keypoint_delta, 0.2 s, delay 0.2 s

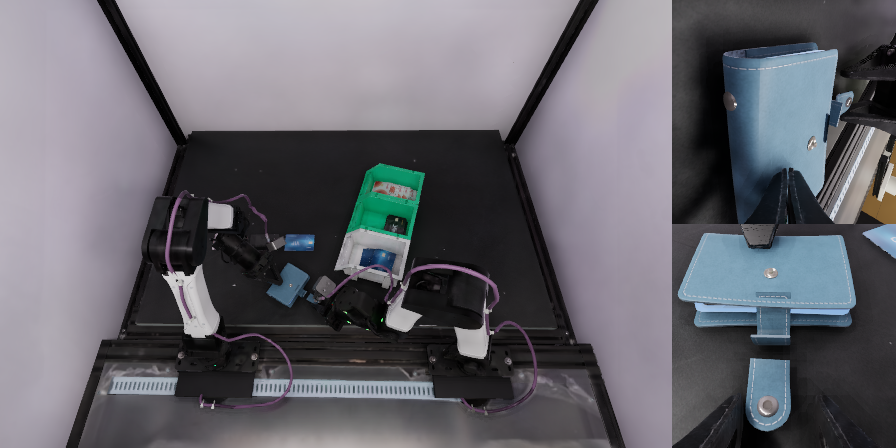R -60 952 333, -72 55 43, 51 0 86, 34. L -173 934 382, 69 62 -38, 54 -79 -30, 0. Camera 965, -1 86 51, 100 2 0

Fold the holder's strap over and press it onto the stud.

R505498494493491500499491507 L500503501495506499494505500
